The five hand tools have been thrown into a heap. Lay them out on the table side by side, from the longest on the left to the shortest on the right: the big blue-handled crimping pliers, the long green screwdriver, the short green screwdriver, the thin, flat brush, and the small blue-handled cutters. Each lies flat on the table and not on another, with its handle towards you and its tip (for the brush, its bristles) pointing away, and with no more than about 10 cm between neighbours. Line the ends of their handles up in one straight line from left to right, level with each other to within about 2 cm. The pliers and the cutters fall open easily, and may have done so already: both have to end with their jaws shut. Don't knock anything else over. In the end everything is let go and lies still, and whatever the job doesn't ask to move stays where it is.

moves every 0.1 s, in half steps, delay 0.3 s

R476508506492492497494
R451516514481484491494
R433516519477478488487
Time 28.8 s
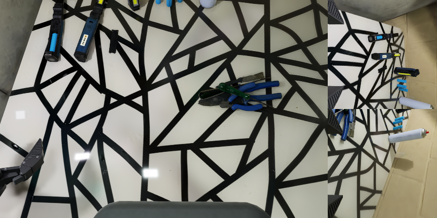C576 R618671310469558575592500538108e601653188 L422673284522556580596501473108e428632150

R429516522477476486489
R451510516485484489492
R451510514487484489489
R441518513481480485492
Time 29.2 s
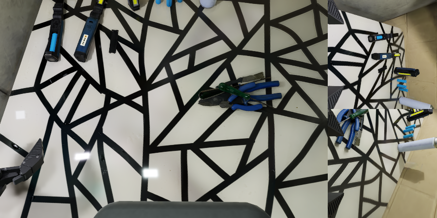C576 R608675312465569563588501548100e609650194 L422673284522556580596501473108e428632150

R453510512485484489494
R451508512487484487489
R439516513483480483491
R451510510487482489493
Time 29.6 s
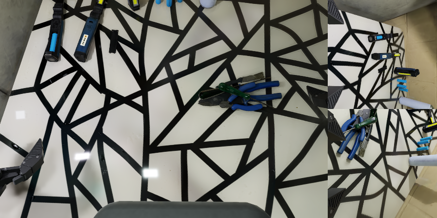C576 R598678315464579550582501558089e619644204 L422673284522556580596501473108e428632150

R455510510487484487489
R442518509483482483491
R453508512489484487494
R455508510489484485490
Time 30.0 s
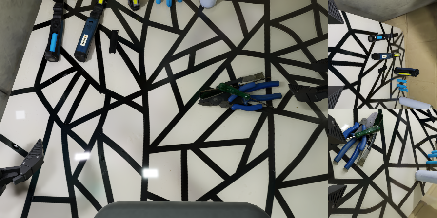C576 R588681316467587537575500567079e624639217 L422673284522556580596501473108e428632150

R444516506484480481491
R457508509489484485493
R461506511491486483489e505412592
R453508512488484477491
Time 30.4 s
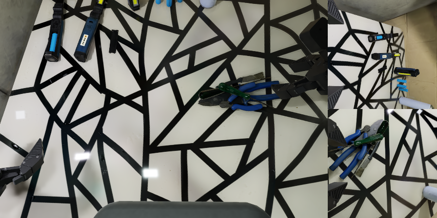C576 R577685317472593523566501575068e625632233 L422673284522556580596501473108e428632150

R463504511491486483494e481426592
R465500513493486483490e469436585
R461506509493486483491
R458506507493484485493
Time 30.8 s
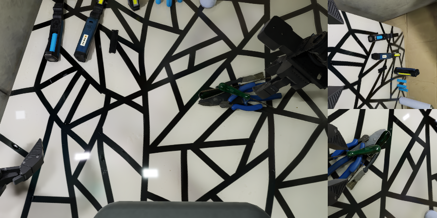C576 R567689316481597512557501582058e624620251 L422673284522556580596501473108e428632150

R472504506495490488500
R480502506495492490493
R482504503495494490494
R482504503497494492495
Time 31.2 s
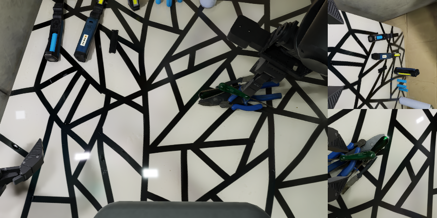C576 R560690317490599505549500587049e617611265 L422673284522556580596501473108e428632150

R486502503498494494500
R490502501498496494500
R490502501500496494500
R488502501500496496500e483474517
